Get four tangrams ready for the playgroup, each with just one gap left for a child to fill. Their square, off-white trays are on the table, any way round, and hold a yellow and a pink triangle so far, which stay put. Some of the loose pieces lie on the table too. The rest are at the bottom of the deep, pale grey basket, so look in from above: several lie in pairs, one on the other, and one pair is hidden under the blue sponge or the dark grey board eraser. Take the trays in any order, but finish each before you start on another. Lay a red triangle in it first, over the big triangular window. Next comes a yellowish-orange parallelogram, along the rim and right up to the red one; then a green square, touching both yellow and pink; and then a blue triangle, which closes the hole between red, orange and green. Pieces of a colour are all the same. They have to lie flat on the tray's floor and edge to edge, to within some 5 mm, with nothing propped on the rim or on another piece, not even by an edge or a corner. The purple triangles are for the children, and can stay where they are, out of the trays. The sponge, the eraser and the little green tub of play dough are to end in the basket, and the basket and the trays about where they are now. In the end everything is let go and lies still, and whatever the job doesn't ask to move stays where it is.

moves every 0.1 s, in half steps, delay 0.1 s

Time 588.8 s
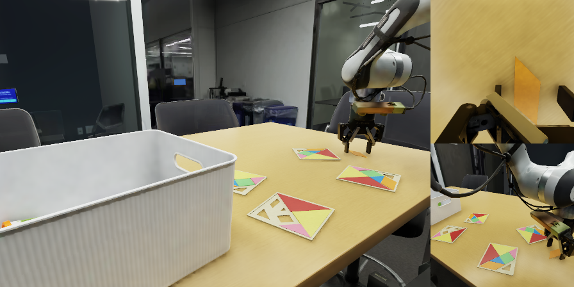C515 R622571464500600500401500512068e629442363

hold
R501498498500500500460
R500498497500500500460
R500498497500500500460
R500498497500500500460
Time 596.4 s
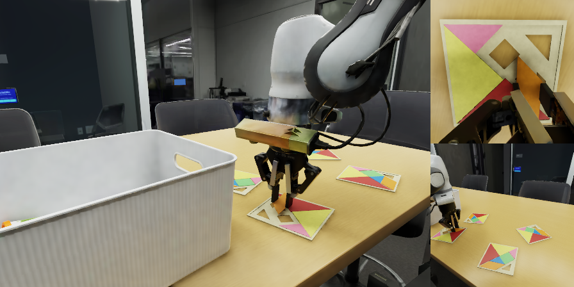C515 R534569374497600505424494564029e605424323

R474502515498500506490
R480502510
R486502505
R493502500
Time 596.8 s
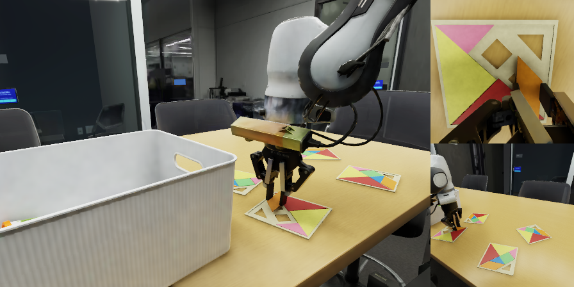C515 R531569376495600505424493565029e605424326

R498502496
R501502496
R501502496
R501502496
R501502496
R501502496
R501502496
R501502496
R501502496
R501502496
R495502496
R490502497
R484502498
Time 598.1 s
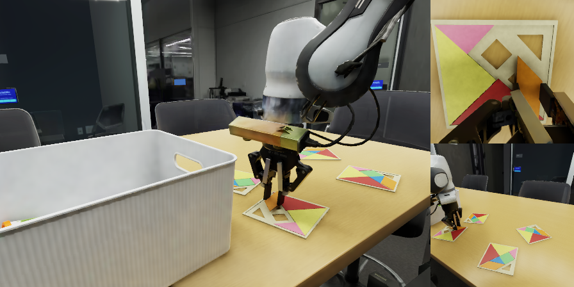C515 R530569377494600505424492564029e604424327

R480502500500500500490
R481502498
R484502501
R489502502
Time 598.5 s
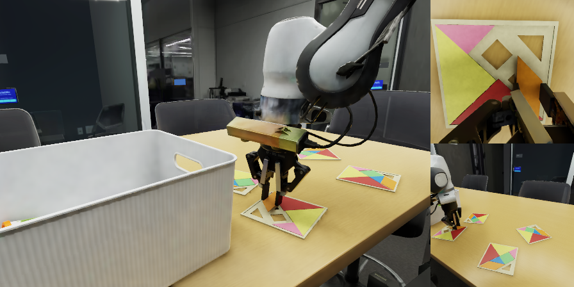C515 R529569376494600506422492563029e604425327

R492502501
R492502501
R492502501
R492502501
R492502501
R492502501
R492502501
R492502501
R492502501
R492502501
R487502500
R480504500
R478504499
R481504498
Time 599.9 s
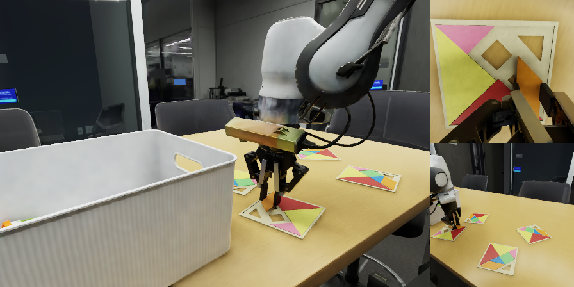C515 R528569376494600506422492562029e604425328

R487504500
R492504501
R492504501
R492504501
R493504502
R494504501
R494504501
R494504501
R494504501
R494504501
R494504501
R494504501
R489504502
R482504501
R476504502
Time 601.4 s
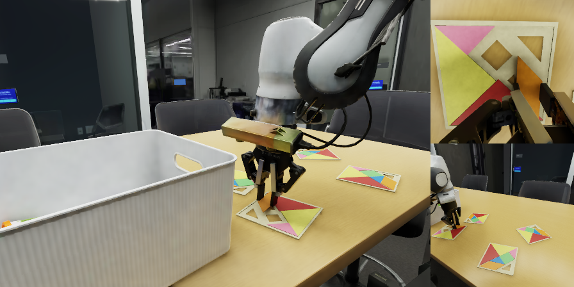C515 R527569376494600506422491562029e603425329

R479506501
R484506501
R490506503
R494506501
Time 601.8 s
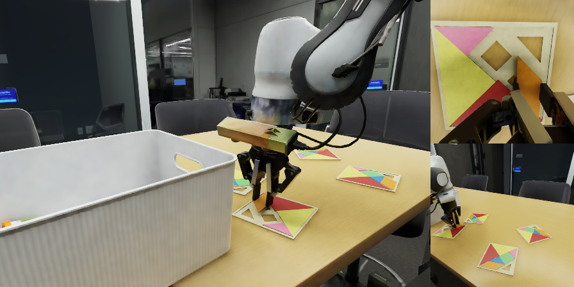C515 R524569376493600506422491562029e603426330

R496506502
R496506502
R496506502
R496506502
R496506502
R496506502
R496506502
R496506502
R496506502
R496506502
R490506503
R484506501497502498490
R479506501
R480508503
R486508502495504496490
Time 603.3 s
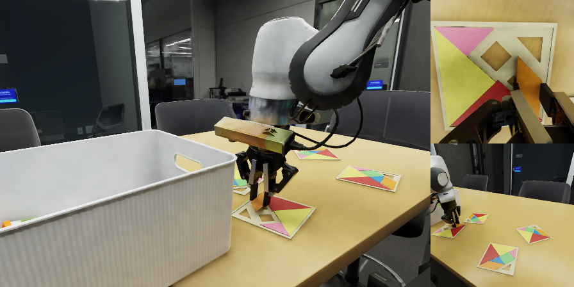C515 R522569376493600507422490562029e602426331

R492508501495504496490
R496508502495504496490
R497508500495504496490
R499508502495504496490
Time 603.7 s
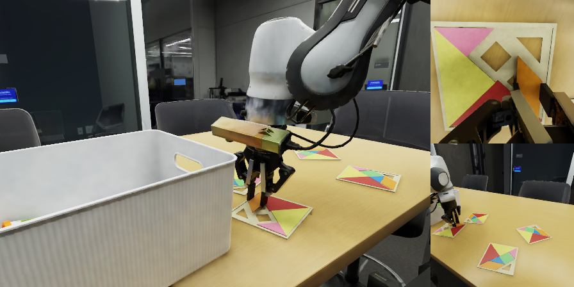C515 R521569376492600506422490562029e602426332

R499508502495504496490
R499508502495504496490
R499508502495504496490
R499508502495504496490
R499508502495504496490
R499508502495504496490
R499508502495504496490
R499508502495504496490
R492508501495502496490
R486510502495502496490
R482510501495502496490
R482512501495502496490
R486512502496504495490
R492512501496504495490
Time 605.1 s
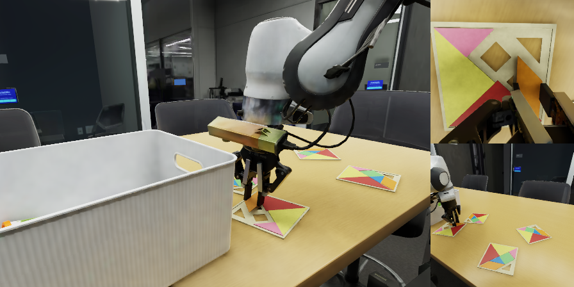C515 R520569376492599506421490561029e602427333

R494512501495504496490
R497510500495504496490
R497510500495504496490
R497510500495504496490
R497510500495504496490
R497510500495504496490
R497510500495504496490
R497510500495504496490
R497510500495504496490
R497510500495504496490
R497510500495504496490
R492512501495504496490
R486514502495504496490
R482514501495504496490
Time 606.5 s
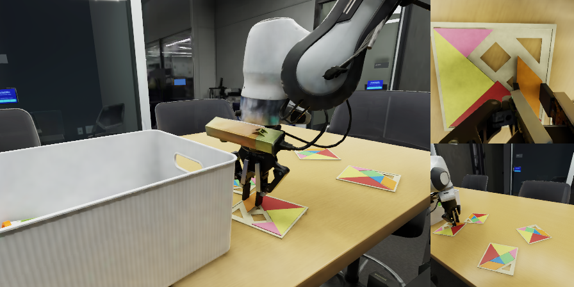C515 R519569377492599507421490561029e601427333

R484514501495504496490
R489514502495504496490
R493514500495504496490
R496514499495504496490
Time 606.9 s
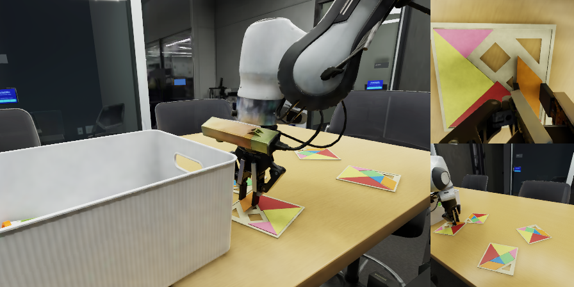C515 R517569377492599507421490561029e600428334

R497514500495504496490
R497514500495504496490
R497514500495504496490
R497514500495504496490
R497514500495504496490
R497514500495504496490
R497514500495504496490
R497514500495504496490
R497514500495504496490
R497514500495504496490
R492516501495502496490
R486518502494502495490
R482518501494502495490
R484518501494504495490
R489518502495504496490
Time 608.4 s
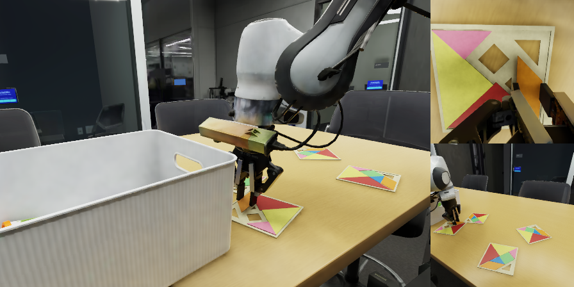C515 R515569377493600507421490561029e600428335

R494516501495504496490
R497516500495504496490
R499514502495504496490
R499512502495504496490
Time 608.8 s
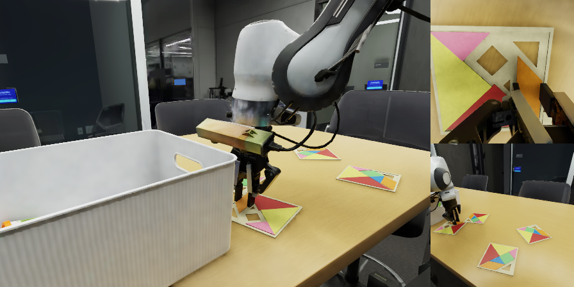C515 R515570377493600506421490561029e599429336

R499512502495504496490
R499512502495504496490
R499512502495504496490
R499512502495504496490
R499512502495504496490
R499512502495504496490
R499512502495504496490
R499512502495504496490
R500512507495504496490
R500512513495504496490
R502512514495504496490
R502512514495504496490
R502512514495504496490
R503512512495504496490
R503512512495504496490
R503512512496504495490
R503512512496504495490
R503512512495504496490
R503512512495504496490
R503512512495504496490
R503512512495504496490
R503512512495504496490
R503512512495504496490
R503512512495504496490
R502512514495504496490
R501512516495504496490
R502512514495504496490
R502512514496504495490
R503512512496504495490
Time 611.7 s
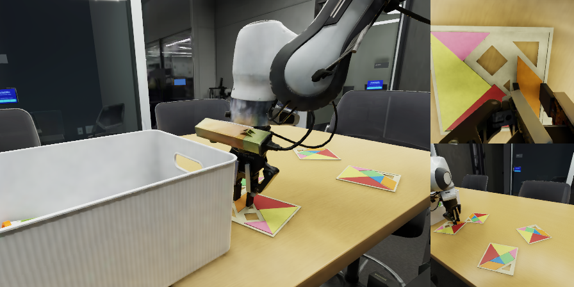C515 R514570377492600506421491561029e599429337

R503512512498504496490
R503512512
R503512512
R503512512
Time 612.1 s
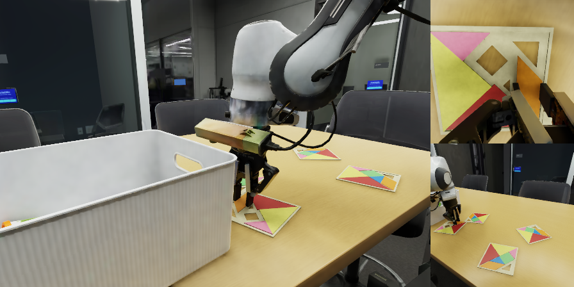C515 R514570377493600506421491561029e599429337

R503512512497504498490
R503512512497504498490
R503512512497504498490
R503512512497504498490
R503512512497504498490
R503512512497504498490
R504512515497504498490
R502512517497504498490
R502512517497504498490
R502512517497504498490
R504512515497504498490
R504512515497504498490
R504512515497504498490
R504512515497504498490
R504512515497504498490
R504512515497504498490
R504512515497504498490
R504512515497504498490
R504512515497504498490
R504512515497504498490
R504512515497504498490
R504512515497504498490
R502512517497504498490
R502512517497504498490
R502512517497504498490
R502512517497504498490
R504512515497504498490
R504512515498504496490
R504512515498504496490
R504512515498504496490
R504512515495504496490
R504512515495504496490
R504512515495504496490
R504512515495504496490
R505512514495504496490
R505512514496504495490
R504512515496504495490
R502512517496504495490
R502512517497504498490
R502512517497504498490
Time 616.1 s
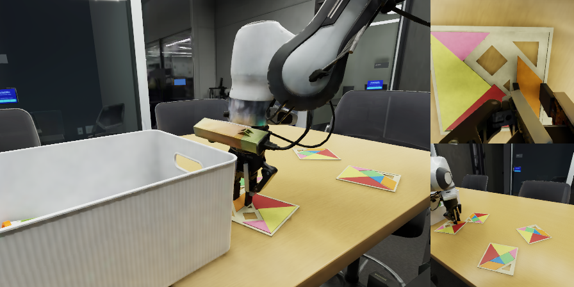C515 R513570378493600506421491561029e599429338

R505512516
R505512516
R504512515
R505512516
R505512516
R505512516
R505512516
R505512516
R505512516
R505512516
R505512516
R514512511498504496490
R525510504498504496490
R533510500498506496490
R538510496498506496490
R543510493498506496490
R543510493498506496490
R548510489496506495490
R555510487496506495490
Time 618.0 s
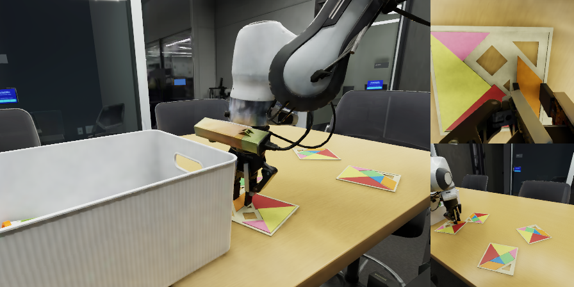C515 R513570378492599506422490561029e599429337

R559510485495506494490
R563510480496506492490
R562510482496504492490
R558512484496504492490
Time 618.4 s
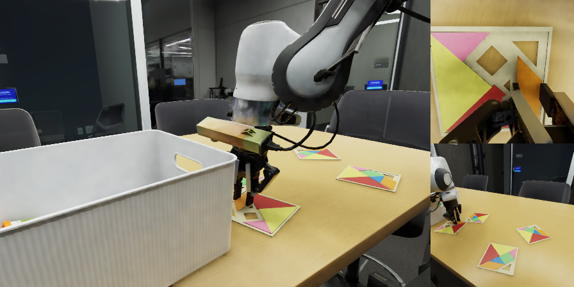C515 R514570378491599506423489563029e599429337

R554510485496502492490
R551510486496502492490
R550510487496502492490
R550510487496502492490
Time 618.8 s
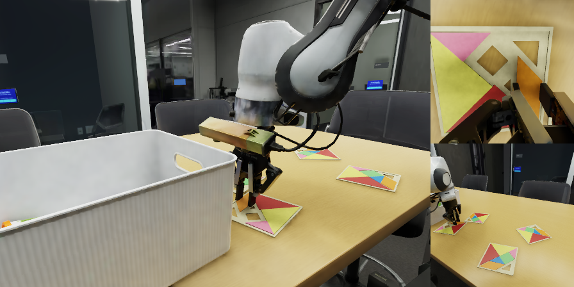C515 R515570377491599507423489563029e600428336

R548510489496502492490
R547510488496502492490
R547510488496502492490
R547510488496502492490
R547510488496502492490
R547510488496502492490
R547510488496502492490
R547510488496502492490
R547510488496502492490
R500500500500500500490
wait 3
R502498501498500496490
R502496501496500492490
R501496508496500492490
R502496514496500492490
R502496514496500495490
R503496512
R503496512
